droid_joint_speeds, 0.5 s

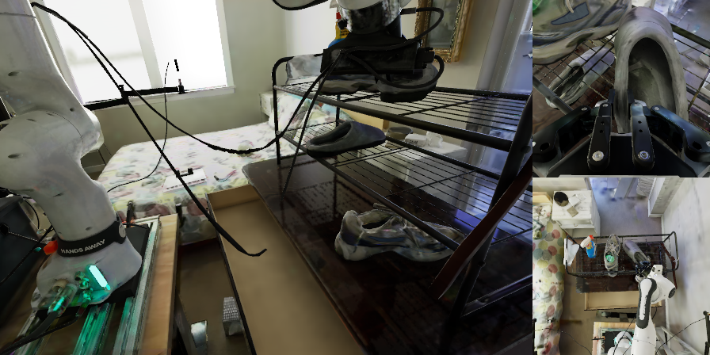R joints -6 -1 -10 -116 57 132 -90, 659 -66 376, 58 50 -65, 66 -75 1, 18. Camera 280 -556 444, 20 88 -44, 96 -26 -9

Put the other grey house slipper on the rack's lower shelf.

[-0.01, -0.01, 0.00, 0.01, -0.01, -0.01, 0.01, 1.00]
